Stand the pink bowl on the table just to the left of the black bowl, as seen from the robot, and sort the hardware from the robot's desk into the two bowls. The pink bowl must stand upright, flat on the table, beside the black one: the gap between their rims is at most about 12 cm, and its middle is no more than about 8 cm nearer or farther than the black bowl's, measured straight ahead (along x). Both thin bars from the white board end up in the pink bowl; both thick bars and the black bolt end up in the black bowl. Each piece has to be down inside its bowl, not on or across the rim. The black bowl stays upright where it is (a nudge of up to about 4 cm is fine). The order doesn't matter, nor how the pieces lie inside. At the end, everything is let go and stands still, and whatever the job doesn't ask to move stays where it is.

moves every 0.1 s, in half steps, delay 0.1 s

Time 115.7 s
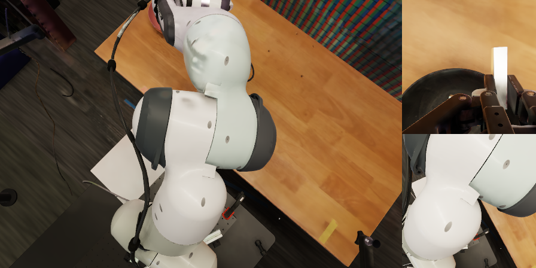C578 R497727369491597477406499533013e501611275

R557536589494534499490
R550558581496530500490
R544574570496526500490
R531564551496520500490
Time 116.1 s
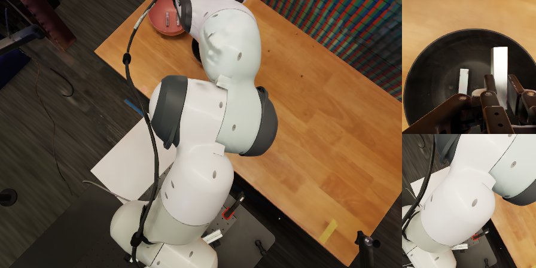C578 R505731380487596477411499546013e505621283

R522568538497514498490
R514562527498510496490
R513560522499508495490
R513546517499508495490
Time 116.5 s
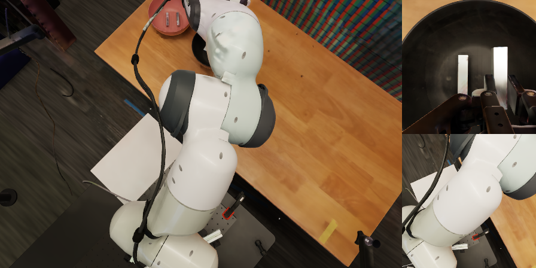C578 R507740384484596476414498550013e507630288

R514542515500506493490
R516538516501506494490
R517538515501506494490
R515536514502504492490
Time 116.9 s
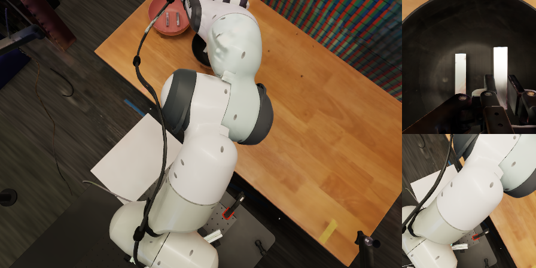C578 R507745385483595475414498551013e507634290

R515536514502504492490
R515536514502504492490
R516534516502504492490
R516532516503504490490
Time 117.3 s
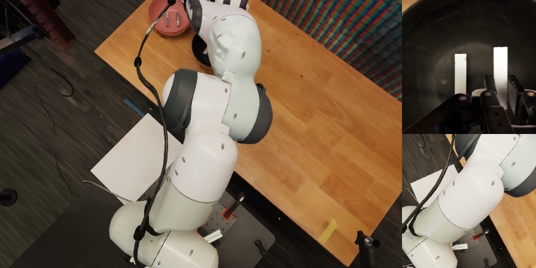C578 R507747384483595474414498551013e507636291

R516528516505504491490
R517524515505504491490
R515520514505504491490
R516518512504504493490
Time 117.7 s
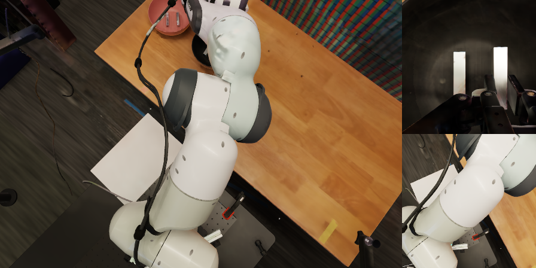C578 R507749385483595475414498551013e507637292

R516516512502504492490
R513516510501504494514
R508512507502504497511
R504506505501502498511
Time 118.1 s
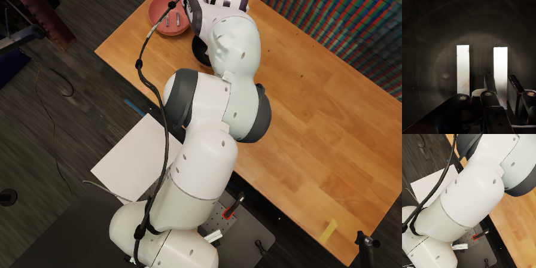C578 R509751386485596476415500552017e507638292

hold
hold
hold
hold
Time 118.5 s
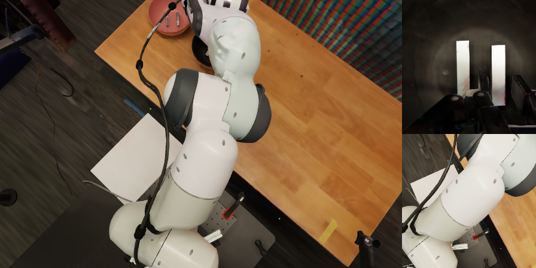C578 R509751387486596476415500553023e507639292

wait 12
R499484497
R500468496
R501438491
R502414489
R504400474503504499517
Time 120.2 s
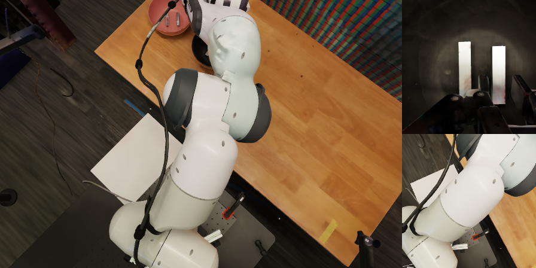C578 R510747386487596476415502553023e507636291

R504396458503508499517
R504414430503516499514
R506430406502522501500
R508456388504528500500
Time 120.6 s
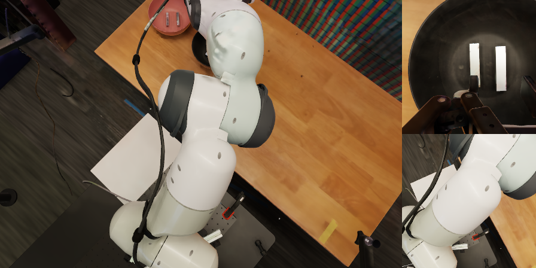C578 R513734382488597477418503557041e507626285

R509474382507530500500
R509488378508532498500
R509492375509532496500
R508494377509532496500
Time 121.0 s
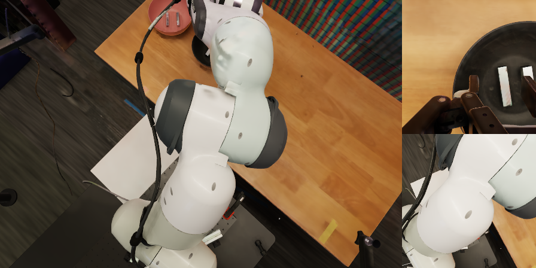C578 R516732370486597480425503567041e507615276

R508494377510534494500
R508492380512534495500
R511492379512534495500
R515492381512534495500
